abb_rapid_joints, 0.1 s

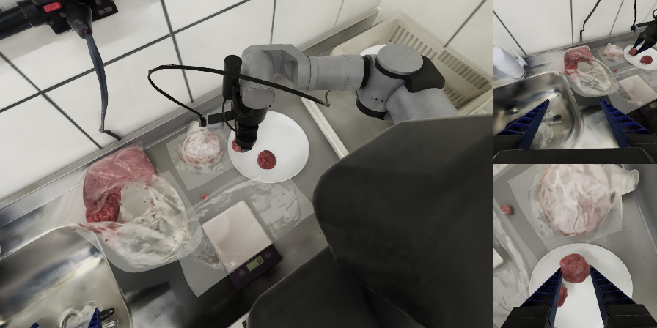R joints -85 -45 65 -83 -85 81 -93, 446 -85 50, 9 17 -98, 87 -50 -1, 52. L joints 64 50 69 -129 126 53 136, 247 419 208, 77 -31 -56, -37 -93 1, 103. Camera 111 129 750, 35 -24 -91, -56 -83 0
T_ROB_R: MoveAbsJ [-84.7,-44.6,65.1,-83.0,-84.6,81.4,-92.8], vmax, fine, tool0;
T_ROB_R: g_MoveTo 51.7;
T_ROB_L: MoveAbsJ [64.3,49.6,69.4,-128.8,126.4,53.0,136.4], vmax, fine, tool0;
T_ROB_L: g_MoveTo 103.4;

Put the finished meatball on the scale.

T_ROB_R: MoveAbsJ [-88.5,-46.3,62.8,-90.7,-87.5,85.5,-87.1], vmax, fine, tool0;
T_ROB_R: g_MoveTo 49.8;
